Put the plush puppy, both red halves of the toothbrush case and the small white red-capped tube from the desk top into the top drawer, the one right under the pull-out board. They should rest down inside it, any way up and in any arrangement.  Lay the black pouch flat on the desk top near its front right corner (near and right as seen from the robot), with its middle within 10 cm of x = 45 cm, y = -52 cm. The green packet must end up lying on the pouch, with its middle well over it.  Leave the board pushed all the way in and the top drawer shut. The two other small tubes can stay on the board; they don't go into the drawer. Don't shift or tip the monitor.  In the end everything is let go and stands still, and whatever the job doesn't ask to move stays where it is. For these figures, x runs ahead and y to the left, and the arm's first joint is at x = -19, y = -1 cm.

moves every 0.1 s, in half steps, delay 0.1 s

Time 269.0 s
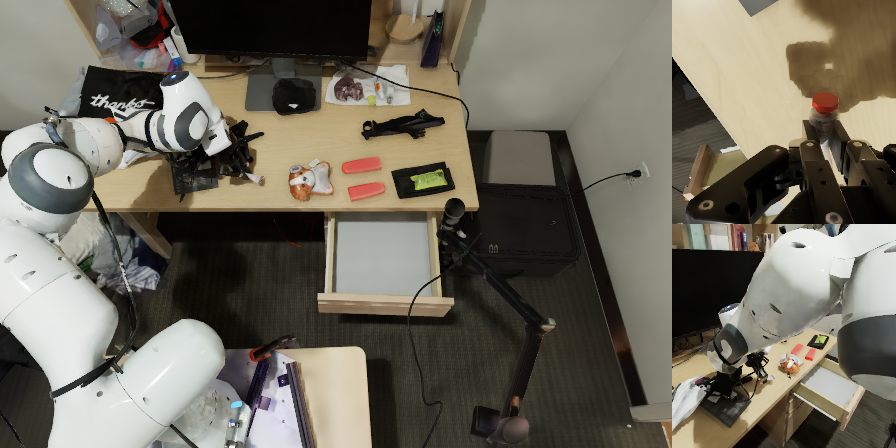C563 R437763419530595489533501595015e387642328

R547492432502484501490
R545492434502482501490
R544490436502482504490
R552490432504480505490
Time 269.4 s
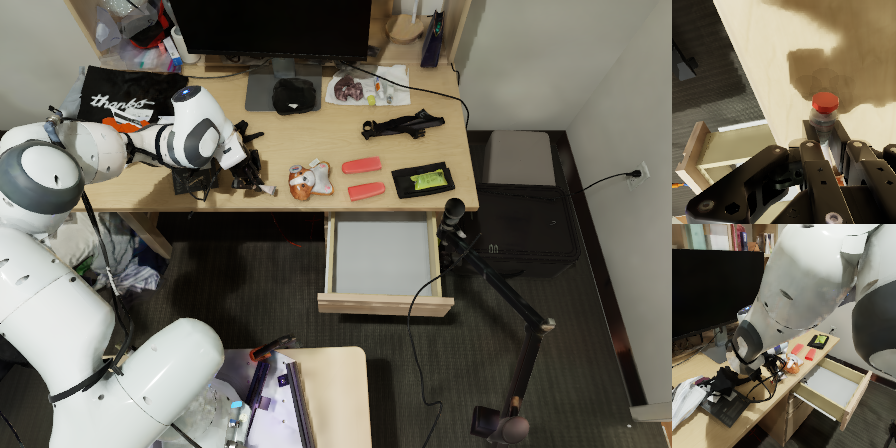C563 R446763410532594490526501597015e386637326

R541492443504484505490
R542494442504484505490
R544496443505482506490
R549498439505480506490
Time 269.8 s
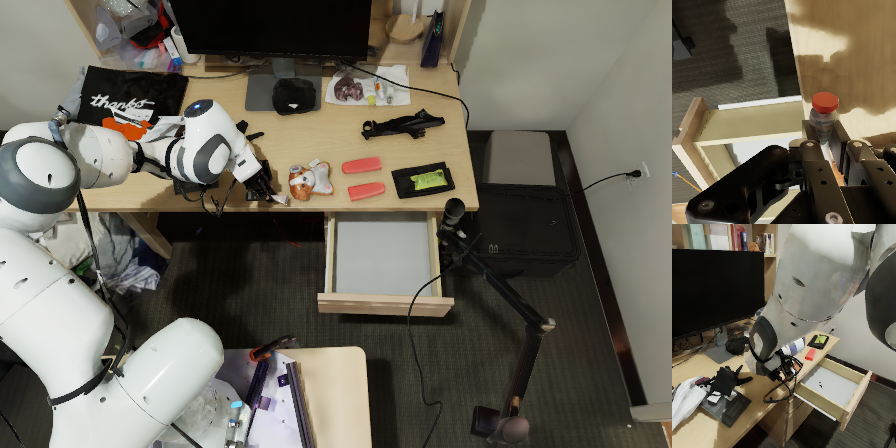C563 R456762401533594493516502599015e388631324

R538500451505484506490
R542506454504484508490
R550512460504482508490
R562518459505480506490
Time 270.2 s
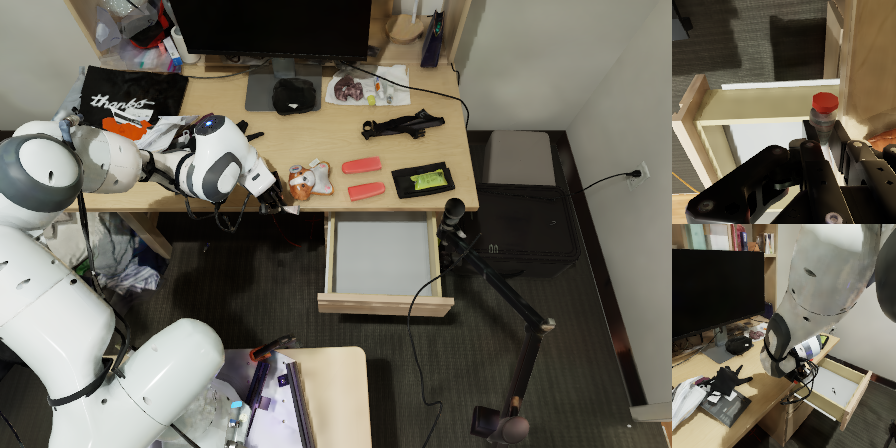C563 R465764392533594495507503600015e391628325

R551514469505486506490
R554520476505486506490
R555526484507484508490
R564536486508480506490
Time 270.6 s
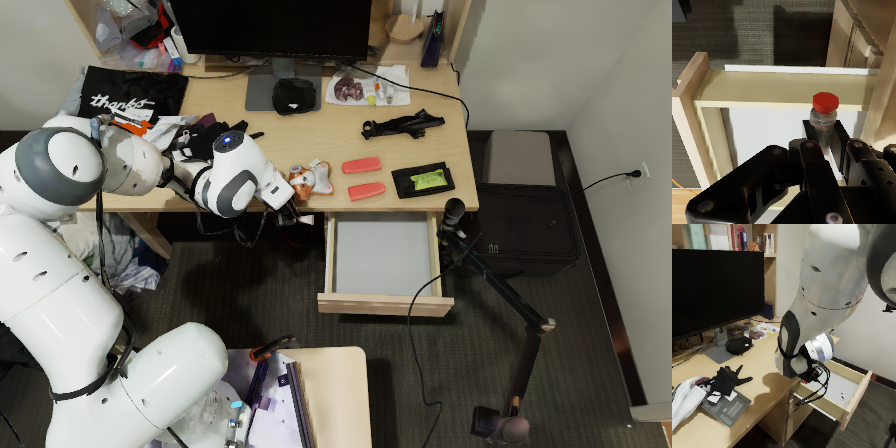C563 R475767387533594497499503600015e399627328

R556530490506484505490
R560532490505486504490
R562536497505484504490
R567544501505482504490
